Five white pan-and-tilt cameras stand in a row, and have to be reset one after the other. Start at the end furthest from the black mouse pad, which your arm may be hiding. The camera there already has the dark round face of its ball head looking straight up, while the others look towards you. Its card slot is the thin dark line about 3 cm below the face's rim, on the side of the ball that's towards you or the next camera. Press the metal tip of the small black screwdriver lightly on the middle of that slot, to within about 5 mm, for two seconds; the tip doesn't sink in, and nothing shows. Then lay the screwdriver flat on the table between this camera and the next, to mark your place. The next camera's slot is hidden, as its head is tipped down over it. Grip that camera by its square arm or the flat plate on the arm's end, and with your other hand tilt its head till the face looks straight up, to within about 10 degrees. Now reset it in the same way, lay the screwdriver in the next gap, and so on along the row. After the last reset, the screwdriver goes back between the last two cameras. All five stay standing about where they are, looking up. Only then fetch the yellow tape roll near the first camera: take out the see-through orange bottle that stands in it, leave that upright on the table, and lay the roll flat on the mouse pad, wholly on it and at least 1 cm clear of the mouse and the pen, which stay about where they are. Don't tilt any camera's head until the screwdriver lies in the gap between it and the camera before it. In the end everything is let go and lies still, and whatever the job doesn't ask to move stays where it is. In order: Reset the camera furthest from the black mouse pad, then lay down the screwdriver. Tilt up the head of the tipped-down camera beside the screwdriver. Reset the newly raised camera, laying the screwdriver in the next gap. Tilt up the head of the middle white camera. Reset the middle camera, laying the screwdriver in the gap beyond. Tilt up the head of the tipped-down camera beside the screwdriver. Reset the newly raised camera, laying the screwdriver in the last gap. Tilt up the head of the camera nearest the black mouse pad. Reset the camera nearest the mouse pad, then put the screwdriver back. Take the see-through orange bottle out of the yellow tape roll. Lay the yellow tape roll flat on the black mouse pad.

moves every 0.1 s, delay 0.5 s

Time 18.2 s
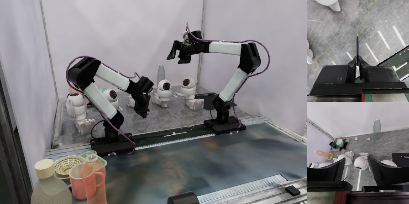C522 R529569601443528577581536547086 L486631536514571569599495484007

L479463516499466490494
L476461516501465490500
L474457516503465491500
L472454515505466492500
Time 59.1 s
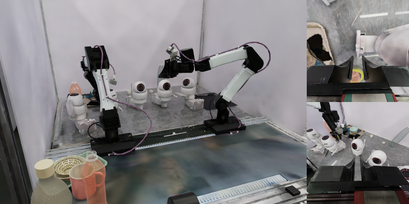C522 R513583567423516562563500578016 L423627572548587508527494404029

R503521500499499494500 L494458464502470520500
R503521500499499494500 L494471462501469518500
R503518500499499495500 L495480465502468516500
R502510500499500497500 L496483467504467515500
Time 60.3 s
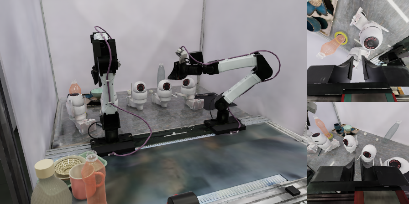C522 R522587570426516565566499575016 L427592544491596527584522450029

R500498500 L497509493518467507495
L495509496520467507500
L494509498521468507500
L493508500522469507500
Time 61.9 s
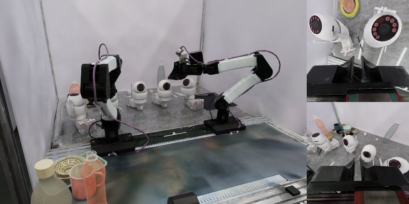C522 R522587570426516565566499575016 L433608525450574546580520556024

L490532510515492504500
L491525513512494504500
L492516518513494504500
L492513520512495504500
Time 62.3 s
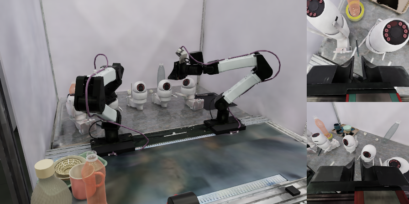C522 R522587570426516565566499575016 L432617526443563553570502572024

L491515515509495504500
L490517511507495505500
L490515508505495505500
L490513507504495505500
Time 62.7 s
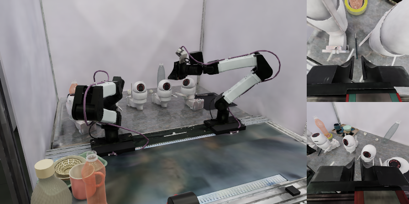C522 R522587570426516565566499575016 L432631526443560555568497573024

L490510503502495506500
L489510500500495506500
L490507499501496505500
L491507497500496505500
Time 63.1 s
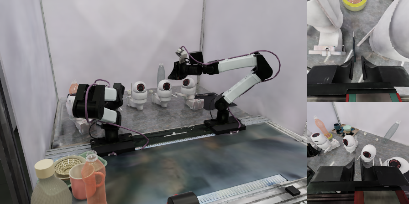C522 R522587570426516565566499575016 L431639527442560556567496574024

L492507496500497504500
L492507496500497504500
L492507496500497504500
L492506496499497503500
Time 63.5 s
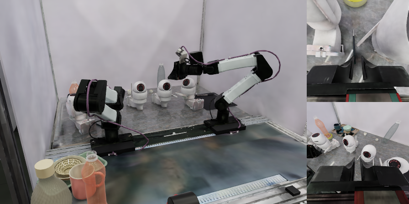C522 R522587570426516565566499575016 L431642528440559554567498575024

L493507495499497503500
L493507495499497503500
L493507495499497503500
L493507495499497503500
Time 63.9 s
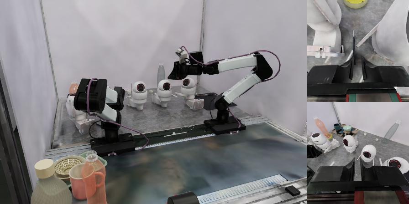C522 R522587570426516565566499575016 L430642529440558555566498575024

L493507495499497503500
L493507495499497503500
L493507495499497503500
L496502497499498502500
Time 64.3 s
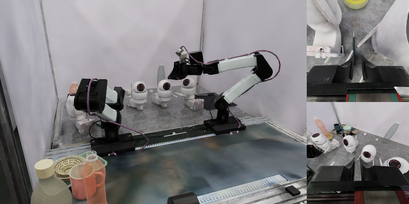C522 R522587570426516565566499575016 L430642529440558555566498575024

L499498500500500500500
L496498498499498502500
L494497497499497503500
L493499496499496504500
L493502496499496504500
L493505496499496504500
L492508496498496504500
L492507496499496504500
L493507496499497503500
L494507495499497502500
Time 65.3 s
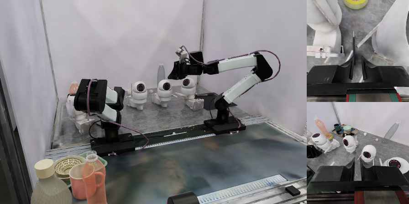C522 R522587570426516565566499575016 L430642529440558555566497575024

L494507495499497502500
L494507495499497502500
L494507495499497502500
L494507495499497502500
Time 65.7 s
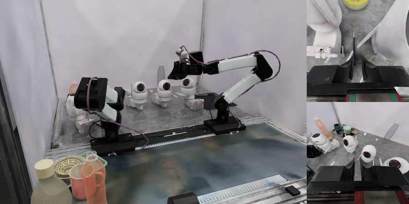C522 R522587570426516565566499575016 L430642529439557554566498575024

L494507495499497502500
L496501497499497502500
L498495499499497502500
L496492496499497502500
L493489494499497502500
L493490494499498503500
L494490498500498503500
L494491500500498504500
L494490502501498504500
L494489503502497504500
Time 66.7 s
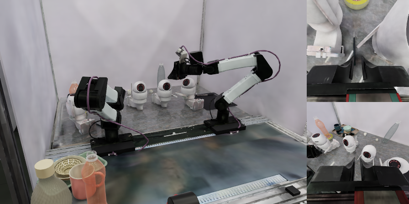C522 R522587570426516565566499575016 L430641528439559553565499576024

L494489504502497503500
L494490504502497503500
L494492503502498503500
L494496500501498503500
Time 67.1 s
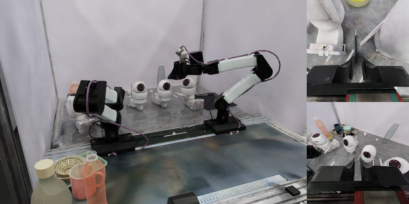C522 R522587570426516565566499575016 L430642526439560553565500576024

L495497500501498503500
L497498501
L499498501
L501499502
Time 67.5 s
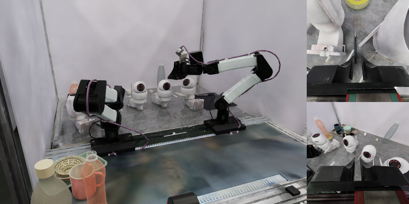C522 R522587570426516565566499575016 L430640527438558553565500576024

L502500502
L502500502
L501500502
L501500501
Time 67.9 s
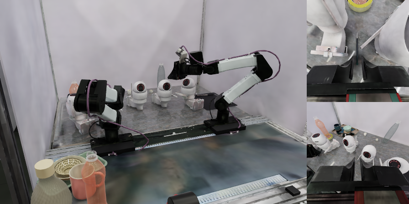C522 R522587570426516565566499575016 L428639527436557551563501578024

L501501501
hold
hold
hold
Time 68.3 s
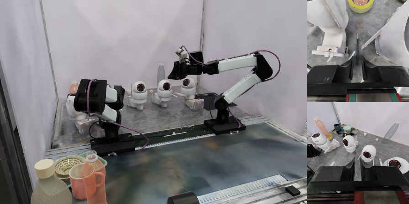C522 R522587570426516565566499575016 L428639527435556552563501578024

hold
L501504500
L500507500
L500510500
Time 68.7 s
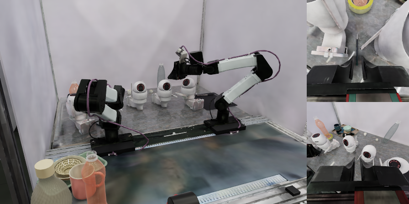C522 R522587570426516565566499575016 L428639527435556552563501578024

L500512499
L500514497
L500515496
L500513496
L500513496
L500511496
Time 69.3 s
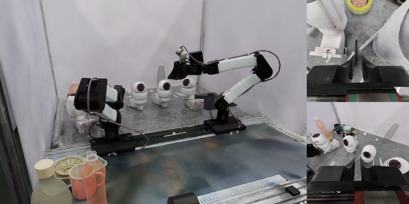C522 R522587570426516565566499575016 L428639529435555553563499578024

L500510495
L500509495
L500508494497501499500
L500509494497501499500
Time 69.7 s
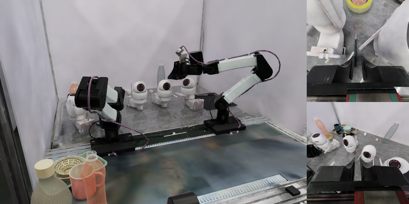C522 R522587570426516565566499575016 L428641529436555553563499578024

L500509494497501499500
L500508494497501499500
L500505497
hold
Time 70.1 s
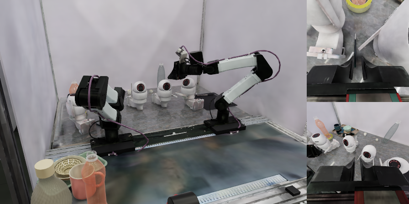C522 R522587570426516565566499575016 L428641529436555553563499578024

hold
hold
hold
L501501499500500500476
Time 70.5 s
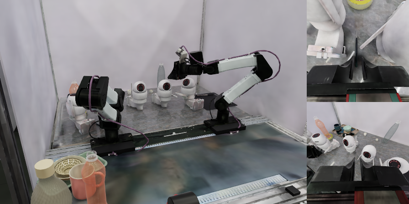C522 R522587570426516565566499575016 L428643528436557552563500578024

L501501499500500500476
L500501499499500500486
L500501498499500500494
L500501498499500500494
